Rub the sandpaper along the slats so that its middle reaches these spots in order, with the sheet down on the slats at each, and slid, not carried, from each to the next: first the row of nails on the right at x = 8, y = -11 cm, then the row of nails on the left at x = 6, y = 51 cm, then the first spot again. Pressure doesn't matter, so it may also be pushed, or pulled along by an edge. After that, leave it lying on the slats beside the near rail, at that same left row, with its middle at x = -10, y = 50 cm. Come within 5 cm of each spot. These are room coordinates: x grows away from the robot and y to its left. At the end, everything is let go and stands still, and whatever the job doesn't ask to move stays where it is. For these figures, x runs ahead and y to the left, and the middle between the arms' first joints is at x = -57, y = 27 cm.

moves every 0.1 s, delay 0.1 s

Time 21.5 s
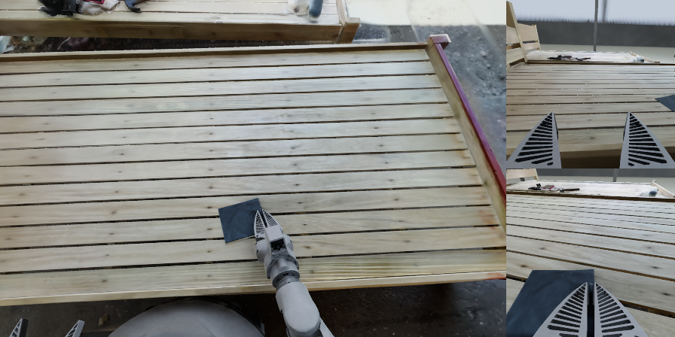C569 R505693286479561576596500526008e532650144 L385657221503536593600498497119e380606057

R467503489
R466503489499498500492
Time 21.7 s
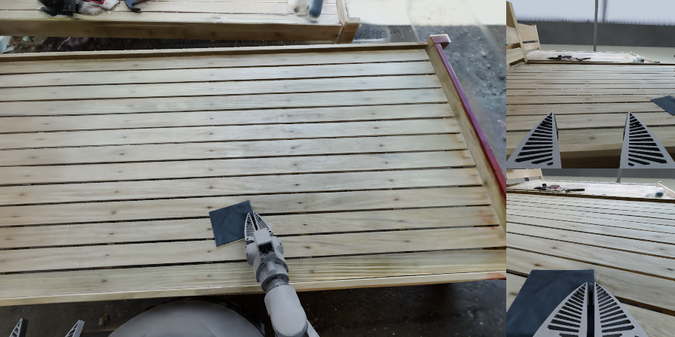C569 R496693284478561576596499529008e529651143 L385657221503536593600498497119e380606057

R466502490
R468501491500498500492
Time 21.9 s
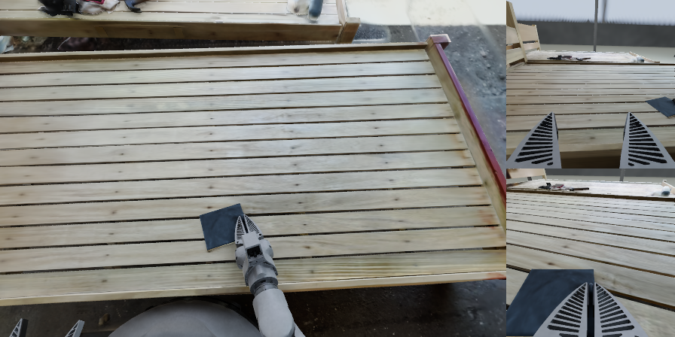C569 R489693282476562575595500530008e526652143 L385657221503536593600498497119e380606057

R465499492
R467499492500498499492
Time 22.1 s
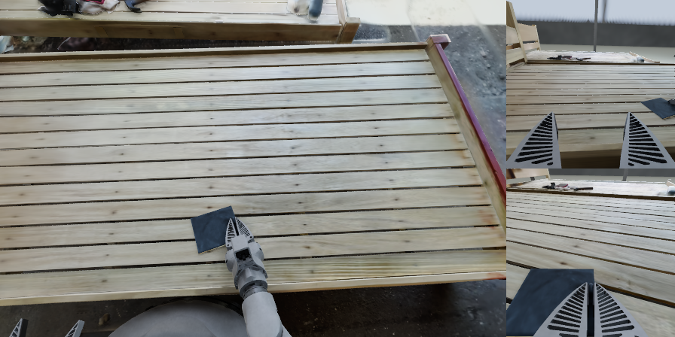C569 R482694280475562575595500532008e523653142 L385657221503536593600498497119e380606057

R466499492e489502502
R467499493500498500492
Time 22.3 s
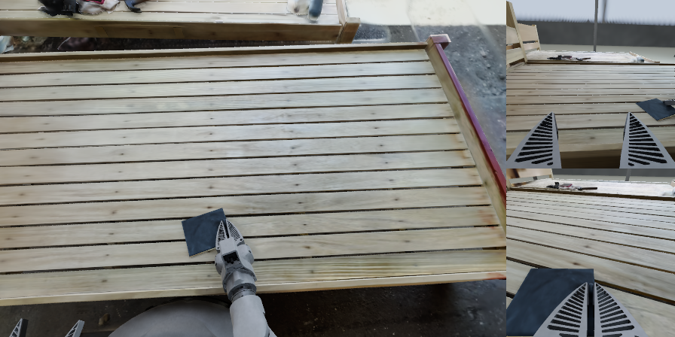C569 R475694278475562574594499533008e521654142 L385657221503536593600498497119e380606057

R464499492500497501492
R464499491500497500492
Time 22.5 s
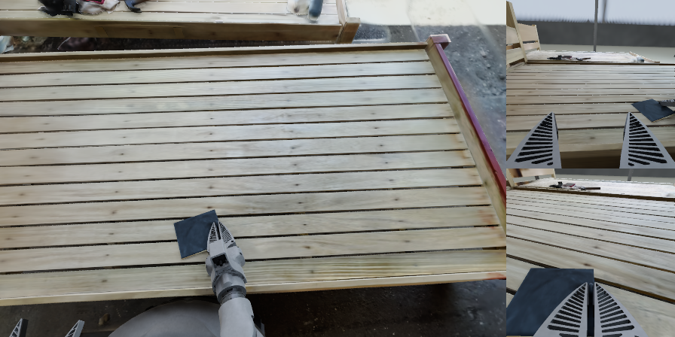C569 R468694277473562574594499534008e519655142 L385657221503536593600498497119e380606057

R465499491
R466499492500498500492
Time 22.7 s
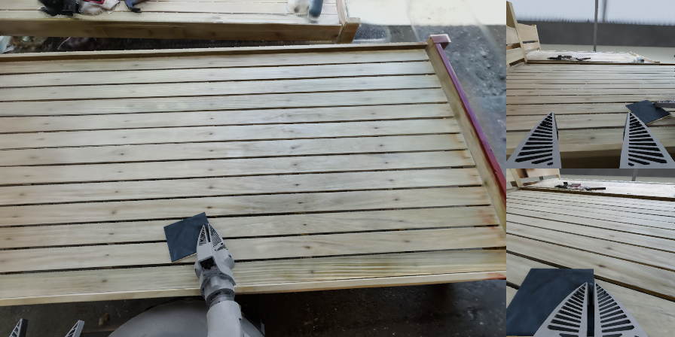C569 R461694275472562574593499536008e516655142 L385657221503536593600498497119e380606057

R465499492500497501492
R467499493
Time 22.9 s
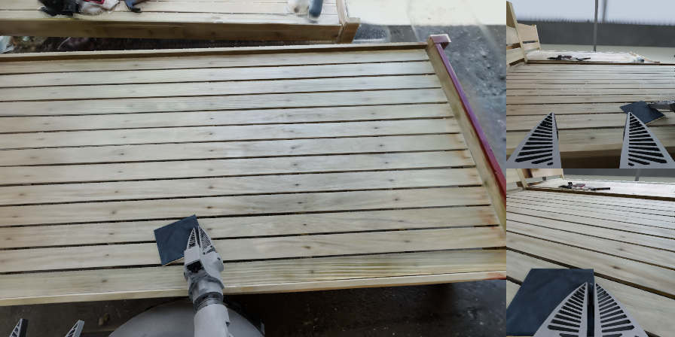C569 R453694273470562573593500538008e512656142 L385657221503536593600498497119e380606057

R468499494500498499492
R467499493e487500505
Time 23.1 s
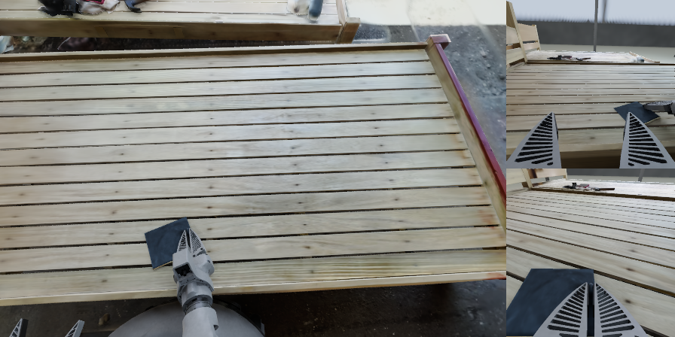C569 R446694271469562572592500539008e509656142 L385657221503536593600498497119e380606057

R468499494500498499492
R466499493
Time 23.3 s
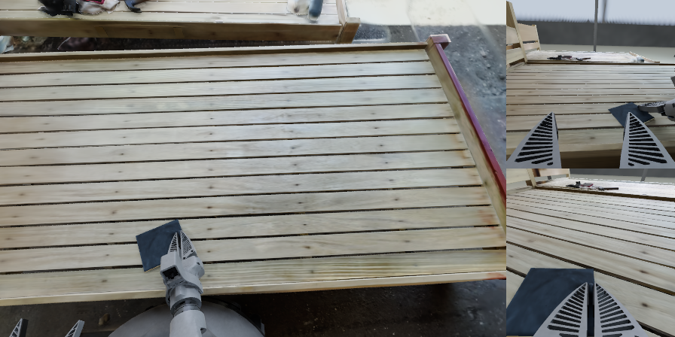C569 R440694269469562572591499541008e506656143 L385657221503536593600498497119e380606057

R465499493500498501492
R465499493500498500492
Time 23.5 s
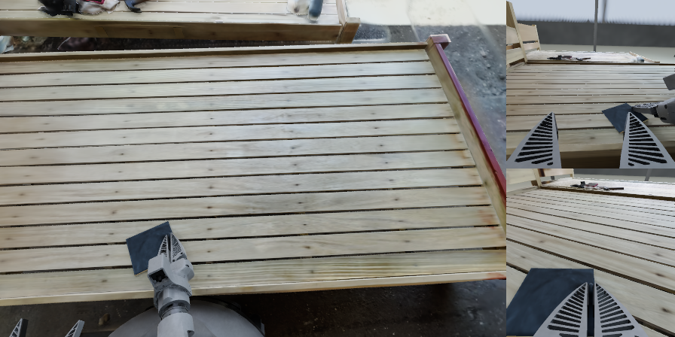C569 R434694268468562571591499542008e504656144 L385657221503536593600498497119e380606057

R466499494500498500492
R466499493
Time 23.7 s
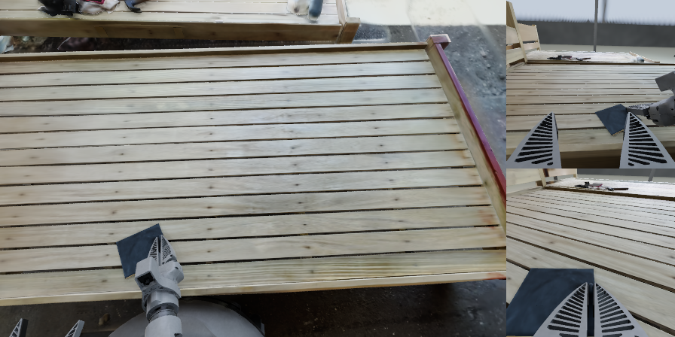C569 R425694266466562571590500544008e499656144 L385657221503536593600498497119e380606057

R467499493500498500492
R468499493e487498504
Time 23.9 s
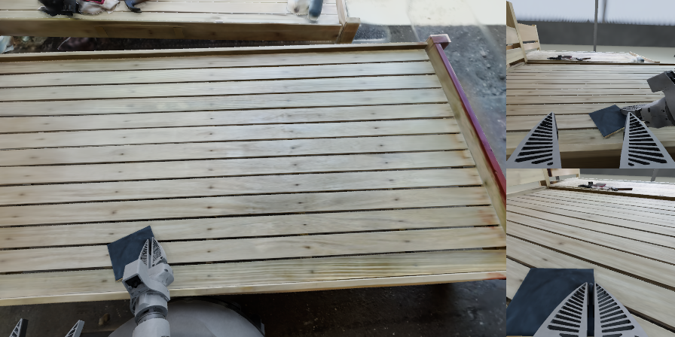C569 R418694264465562570589500545008e496655144 L385657221503536593600498497119e380606057

R481500497
R483499497500498500492
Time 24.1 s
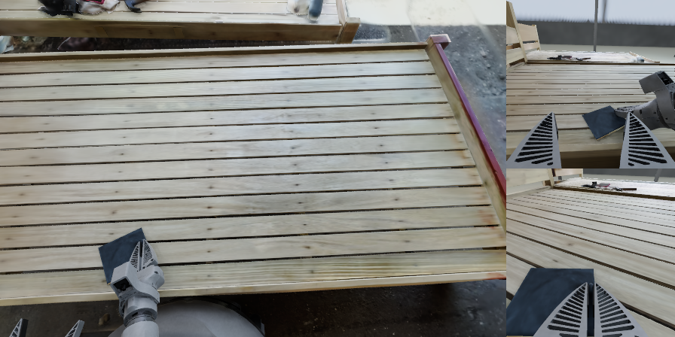C569 R413694263465562570589499546008e493655145 L385657221503536593600498497119e380606057

R482499496
R483500496
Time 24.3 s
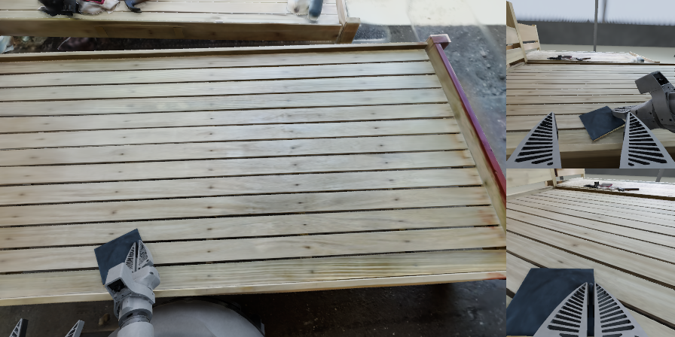C569 R409694262464562570588499547008e492655146 L385657221503536593600498497119e380606057

R487500498
R489499499
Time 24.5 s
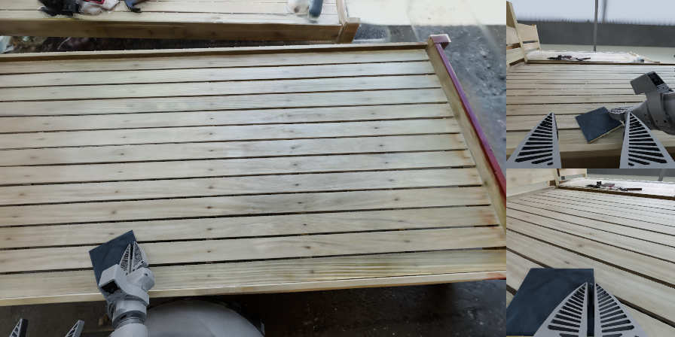C569 R406694261463562569588500547008e490654146 L385657221503536593600498497119e380606057

R491499499500499500492
R493500499e501500503
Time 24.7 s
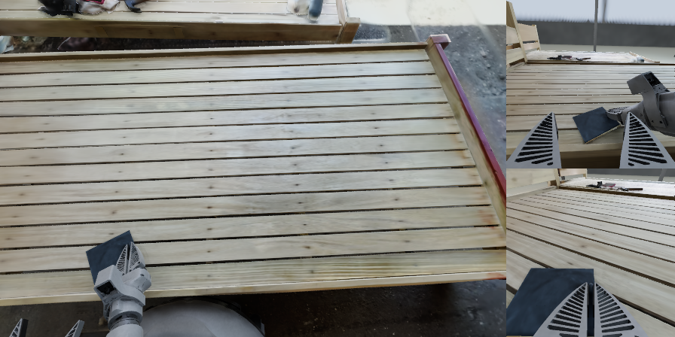C569 R404694261463562569588500547008e489654146 L385657221503536593600498497119e380606057

R494500499
R496500500
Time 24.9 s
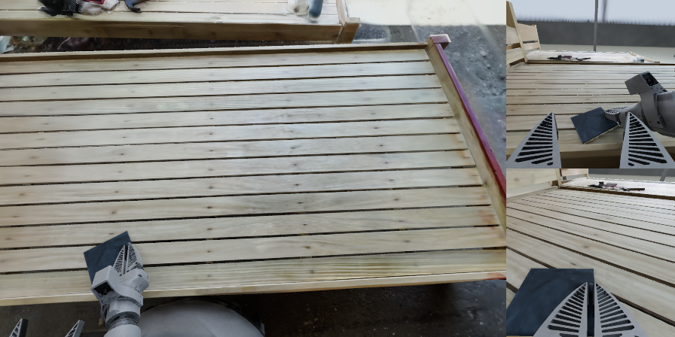C569 R403694260463562569588500548008e489654146 L385657221503536593600498497119e380606057

R495500499
R494499498
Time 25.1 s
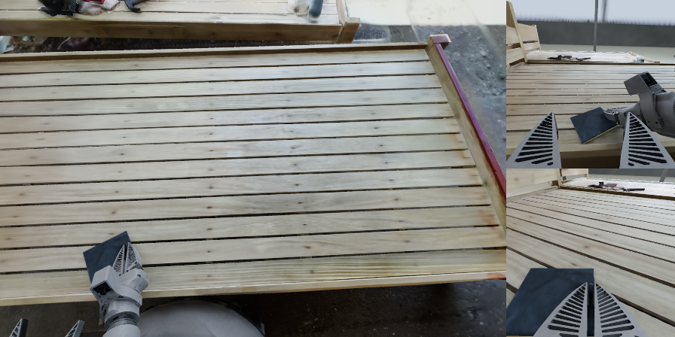C569 R402694260463562569588499548008e488654147 L385657221503536593600498497119e380606057

R495499498
R498500500
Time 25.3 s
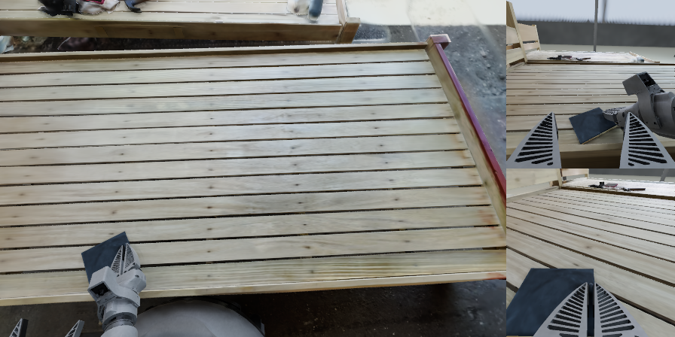C569 R401694260463562569588500548008e488654147 L385657221503536593600498497119e380606057

hold
hold
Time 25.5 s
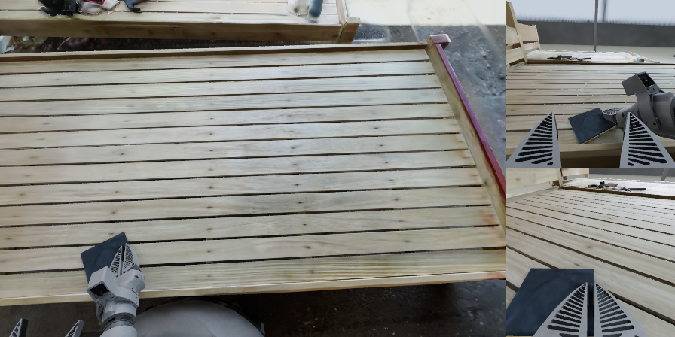C569 R401694260463562569588500548008e488654147 L385657221503536593600498497119e380606057

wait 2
R500500500500499500540
R500500500500499500540
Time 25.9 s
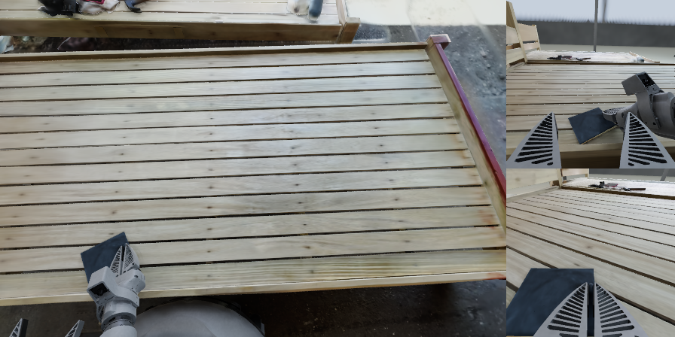C569 R401694260463562569588500548008e488654147 L385657221503536593600498497119e380606057

R501495500501500500540
R501489499502500501531
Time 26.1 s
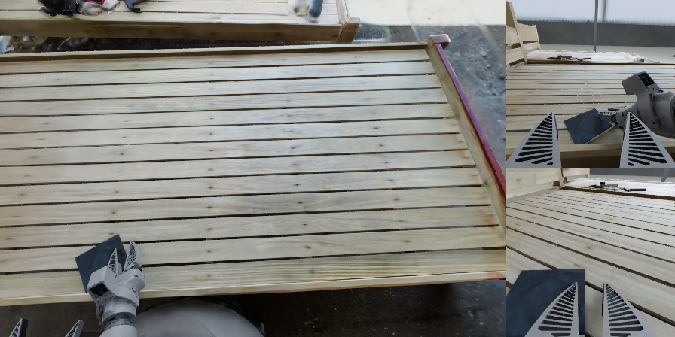C569 R400693260462562569588500548046e488654147 L385657221503536593600498497119e380606057

R505481498503500502540
R509479495503500502532
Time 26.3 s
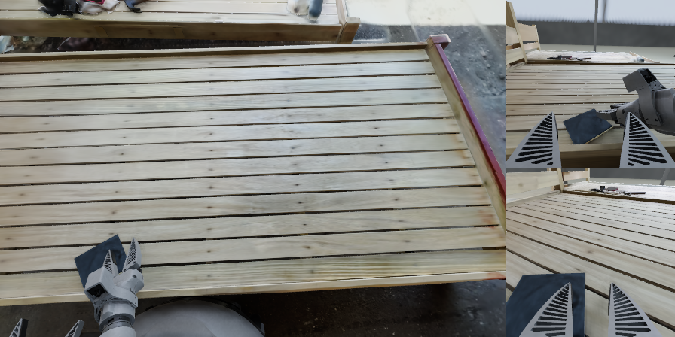C569 R400689260461560570587500549071e488654147 L385657221503536593600498497119e380606057

R515479494504500502540
R517480492504500502529
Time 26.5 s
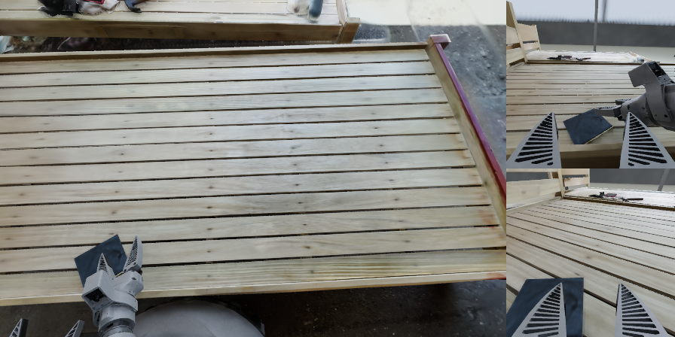C569 R402684260460557572587500548098e490654145 L385657221503536593600498497119e380606057

R519482491503500502514
R519483490503500502500
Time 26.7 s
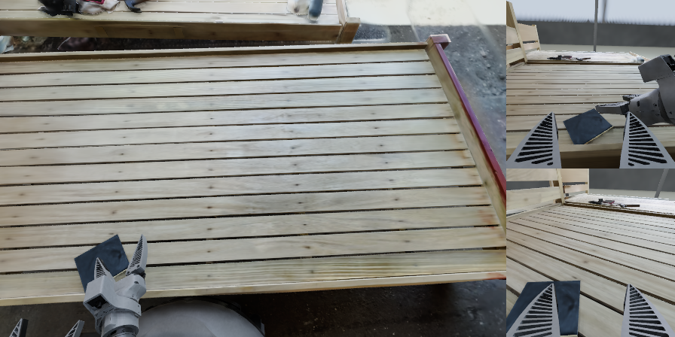C569 R405681259460554574588499548117e493655144 L385657221503536593600498497119e380606057

R518486489503500502500e525503491
R517489489503499502500e526502492
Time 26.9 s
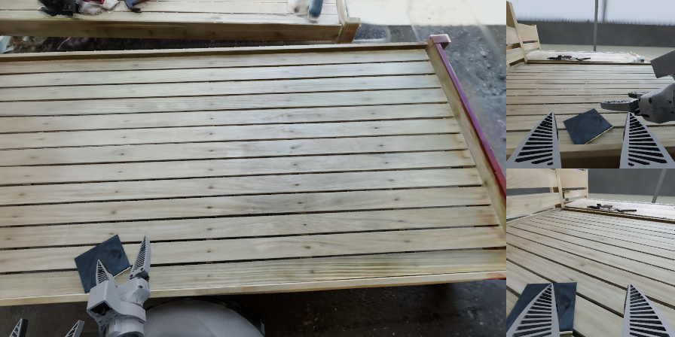C569 R409676258459552575588499548118e496656141 L385657221503536593600498497119e380606057

R513494495
R504500496
